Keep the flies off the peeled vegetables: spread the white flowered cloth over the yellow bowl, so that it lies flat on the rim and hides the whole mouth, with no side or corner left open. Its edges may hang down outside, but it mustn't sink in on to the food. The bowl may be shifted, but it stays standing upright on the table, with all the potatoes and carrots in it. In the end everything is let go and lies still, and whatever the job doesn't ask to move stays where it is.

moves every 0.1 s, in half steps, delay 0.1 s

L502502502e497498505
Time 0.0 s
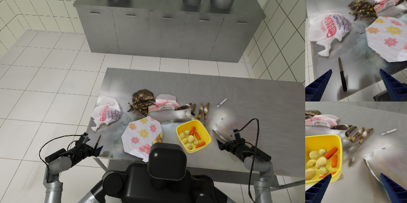C555 R626763358477557579596499529104e630733241 L417767347538560571589497455103e407724236

L508504509495502495500e486494516
L515508518489504492500e471486535
L521512529484506488500e462478553
L530518534479506485500e456472568
L535522539473506486500e455468582
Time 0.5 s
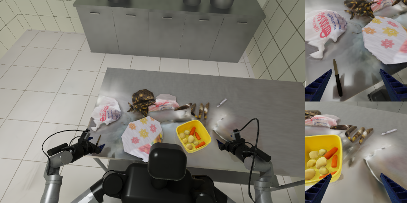C555 R626763358477557579596499529104e630733241 L420768350543562566588489453103e402721241

L539526542469506487500e457464598
L544528546468506489500e463460609
L546530543464504492500e473458618
L550532543463504496500e486458624
L551534542464502500500e498460626
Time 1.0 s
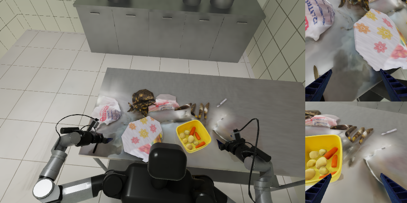C555 R626763358477557579596499529104e630733241 L432776362554573542583464457103e393710271

L551532538466500504500e512462624
L546532535469500507500e523464618
L544532531471498509500e532468610
L541528530473498510500e536476597
L536522524479498509500e540476583
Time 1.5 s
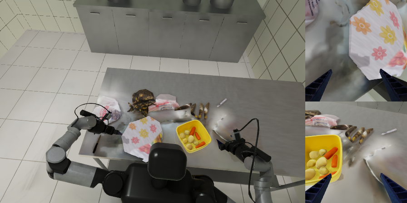C555 R626763358477557579596499529104e630733241 L445784371550585518585457469103e397701300

L528518520486498510500e537480563
L519514515489498510500e528488546
L511508508493498505500e519494527
L503504504e508498511
hold
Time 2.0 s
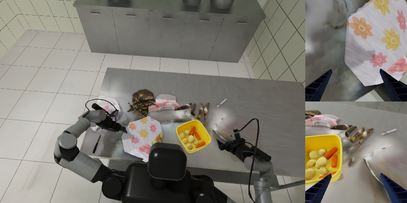C555 R626763358477557579596499529104e630733241 L451787375544589509588459474103e404698314

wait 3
Re500498502
R499496504498502500500e503492506
R497492507496502501500e508484511
R496486511494502499500e511474516
R494486515492504501500e513466520
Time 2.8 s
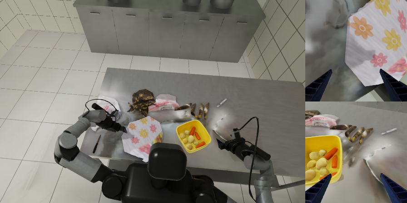C555 R625762359477558578596500528104e631730243 L451788375544589509588459475103e404698314

R493482519490506500500e514460526
R489480522490508500500e515456532
R482478525490508500500e514452536
R474478529488508502500e513446544
R465476534488508502500e513442553
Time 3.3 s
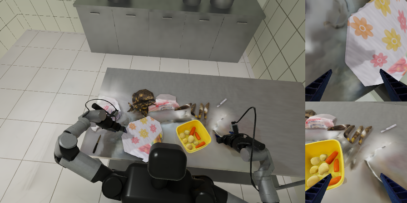C555 R622757365482565574598504521104e635720251 L451788375544589509588459475103e404698314

R461478537488510500500e507442558
R454482538488510500500e504442562
R442486540488508502500e499442569
R431490540488508504500e494444572
R425492539488510504500e488446577
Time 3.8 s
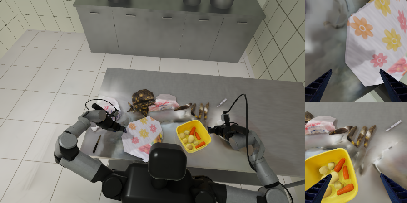C555 R609753374486573567599509511104e636705267 L451788375544589509588459475103e404698314

R415496536490508504500e483450580
R408504533490508504500e477456583
R399510527489508506500e471460586
R392516520489506508500e465466585
R391520516489506508500e461472583
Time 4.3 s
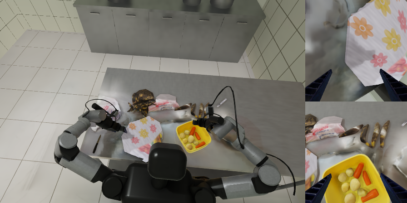C555 R586753382488578561599515500104e630693288 L451788375544589509588459475103e404698314

R388524508487506508500e457478582
R387528502487506508500e452484579
R390530494489506510500e451490573
R394532487489506510500e452496567
R395534481487504510500e451500563
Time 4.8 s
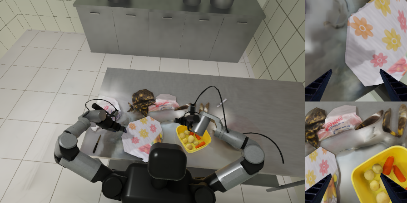C555 R557760383485583553597523491104e618689308 L451788375544589509588459475103e404698314

R401534476487504510500e451502557
R411530474489506508500e453506550
R419526473491504508500e456508544
R430524471491502508500e463508534
R441522473491502508500e468508528
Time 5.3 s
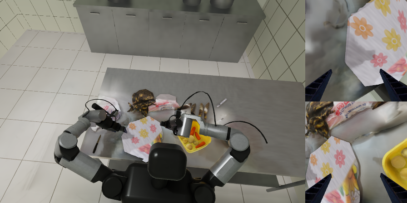C555 R534768377480587545594530484104e607689321 L451788375544589509588459475103e404698314

R451518476493502505500e473508523
R465512483494502503500e481506517
R480506491e487504510
R493502497e496500503
hold
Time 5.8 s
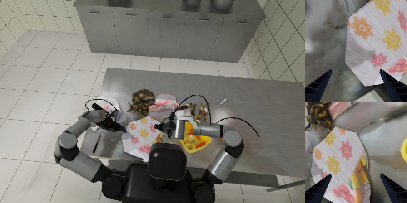C555 R525772372478588541593532481104e602691325 L451788375544589509588459475103e404698314

hold
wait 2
R500512500500500500460 L500502500500500500460
R498524500500500500460 L500506500500500500460
R497534496498500500460 L500510500500500500460
R499534496498500500479 L500510500500500500479
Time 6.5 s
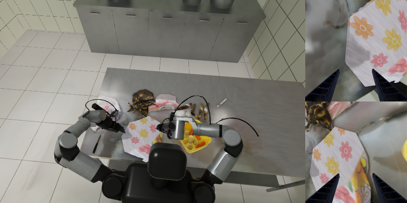C555 R525774372478588542593532480065e601692326 L451788375544589509588459475065e404698314

R500532498500498500491 L502508498500500500491
R500532498 L502508498
R499532496 L502510498
R499530496 L502510498
R499530496 L502510498
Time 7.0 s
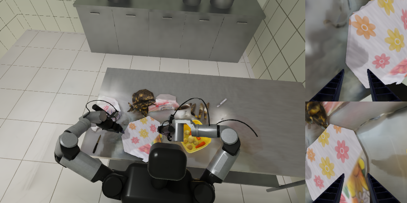C555 R525782373478588542593533481050e601695328 L451791375544589509588459476051e404698315

R499532496 L502510498
R499534496 L502510498
R499532496 L502508500
R499530496 L502508500
R499528496 L500508500
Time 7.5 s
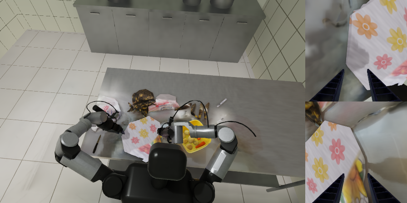C555 R525789373478588542593533481050e600699330 L452793374544589509588459476051e404699315

R499526496 L500508500
R500524498 L500508500
R498522498 L500506500
R500516500
R500514500 L500508500
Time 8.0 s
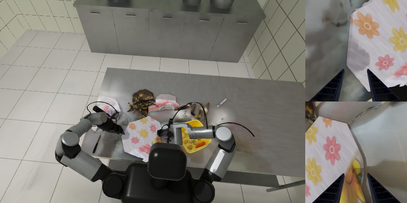C555 R525795372478588542593532481050e599702332 L452794374544589509588459476051e405699316

R500514500 L500512500
R500514498 L500514500
R500512500 L500512500
R500512500 L500512500
R500512500e505518503 L500510500
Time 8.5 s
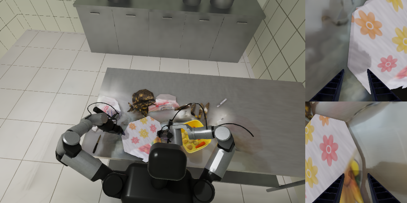C555 R525798372478588542593532481050e599703332 L452797374544589509588459476051e405700317

R500512500e505518503 L500508500
R498508500 L500508500
R498506502 L500508500
R498506502 L500508500
R500506500 L500506502
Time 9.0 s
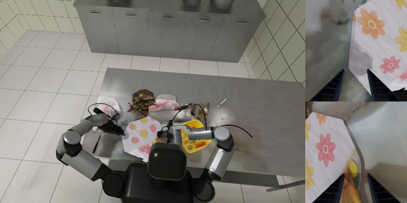C555 R525800372478588542593532481050e599706333 L452799374544589509588459476051e405700318

R500504500498502500492 L498504502502502500492
R500506500498502500492 L498504500502502500492
R500506500500500500479 L500504500500500500479
R500506500500500500483 L502504502500500500483
R502506498498500500490 L502504502502500500490
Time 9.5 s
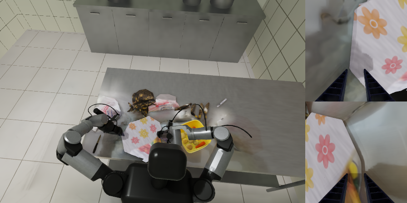C555 R525801373478588542593533481031e599707333 L451801374544589509588459475032e405701318

R502508498498500500483 L500504502502500500482
R502510498500500500484 L500506498500500500483
R502510498500500500490 L500508500500500500491
R499506496 L502504500
R497504496498498500488e504514501 L502502500500502500488
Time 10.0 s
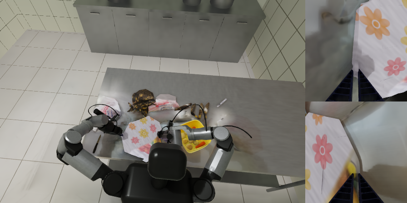C555 R525802373478588542592533480011e599708333 L451802374544589509588459475012e405701319

R497504496498498500489e504514501 L504500499500502500488
R497504496498500502491 L504500499500502500490
R497502496500500500492 L504498499500500500491
R497502496500500500492 L502498500500500500491
R497502496 L502500500
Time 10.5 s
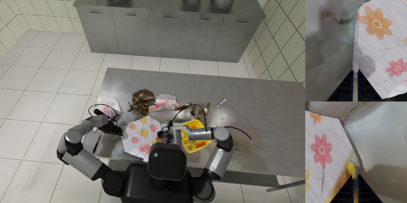C555 R525802373478588542593533481009e600709334 L451802374543590509588460475010e406701319

R497502496
R497502496
R497502496
R497502496
R497502496
R497502496
R497502496
R493488493 L504484501
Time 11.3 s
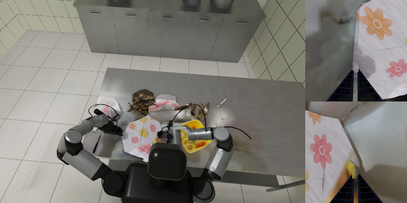C555 R525802373478588542593533481009e599709333 L451802374544590509588460475010e405701318

R489472492496500501492 L510468500502500498491
R487442496 L514440502
R490420504 L514422502
R503400508 L523402504
R515392504502496502492 L527392504
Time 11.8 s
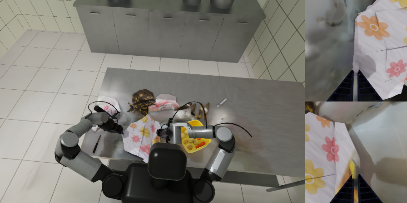C555 R524790371478589540592532479009e600702331 L454790373544589509588459475010e405698315

R538392508504494501492 L545392503502498500492
R554398507502494502492 L557398499502494500492
R570408507502496500492 L572408496504494499492
R579414509502496502492 L582416495504494499492
R586424508500494502492 L590424491502496500492
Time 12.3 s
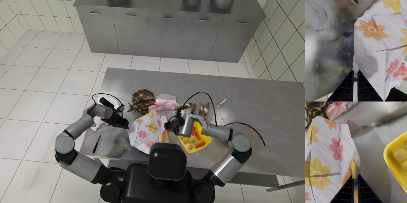C555 R537766372476589539593532485009e612693319 L468765372544589511589459480009e406691312

R589428510500494500492 L592428491502494500492
R587436510502494500492 L588436492502494500492
R583440509502496502492 L584440492502494500492
R550466506 L548464498
R515488504 L515484504
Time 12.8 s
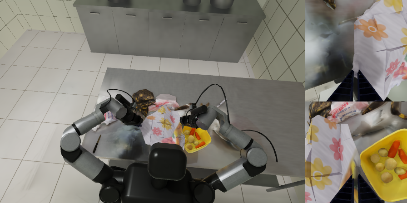C555 R558750374474589538594532490009e622692306 L490750369543589513590459484009e415683315

L499498504
hold
hold
hold
hold
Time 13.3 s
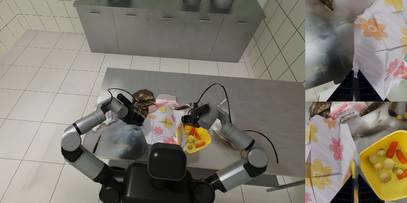C555 R559750374474588538594533490009e623692305 L491749369543589513590459484009e416682316

hold
hold
hold
R512500502500498500492 L512500498
R525500502 L524500496502498500492
R531500503500498500492 L530500495
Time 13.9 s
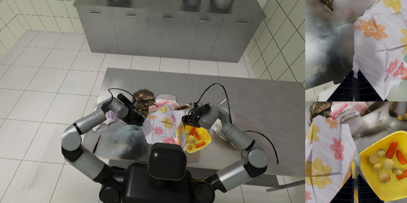C555 R560749374473588538594533491009e623692304 L492749369543589514590459485009e417681316

R531500501 L530500495500498502492
R531500503 L532500495
R531500503500498500492 L532500495
R531502503 L532500495500498500492
R525502502 L524500496
